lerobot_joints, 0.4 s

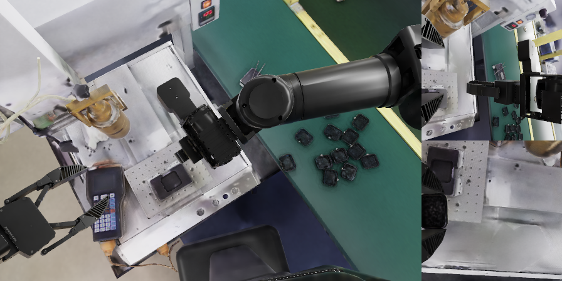R joints -96 -26 97 -112 -161 26 -69, 362 45 115, 16 18 -97, 42 -90 -10, 46. L joints 37 51 65 -155 47 47 -59, 302 231 259, 44 -71 -54, -89 -39 -22, 59. Camera 208 38 754, 25 -6 -97, -23 -97 0
{"right_j1.pos": -95.8, "right_j2.pos": -26.4, "right_j3.pos": 97.0, "right_j4.pos": -111.9, "right_j5.pos": -160.9, "right_j6.pos": 26.3, "right_j7.pos": -68.9, "right_grip.pos": 48, "left_j1.pos": 36.8, "left_j2.pos": 50.9, "left_j3.pos": 65.0, "left_j4.pos": -154.6, "left_j5.pos": 46.8, "left_j6.pos": 47.2, "left_j7.pos": -59.3, "left_grip.pos": 63}

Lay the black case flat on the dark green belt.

{"right_j1.pos": -96.3, "right_j2.pos": -32.2, "right_j3.pos": 99.4, "right_j4.pos": -106.8, "right_j5.pos": -161.9, "right_j6.pos": 28.6, "right_j7.pos": -67.9, "right_grip.pos": 36, "left_j1.pos": 36.8, "left_j2.pos": 50.8, "left_j3.pos": 65.2, "left_j4.pos": -154.5, "left_j5.pos": 46.8, "left_j6.pos": 47.2, "left_j7.pos": -59.4, "left_grip.pos": 64}
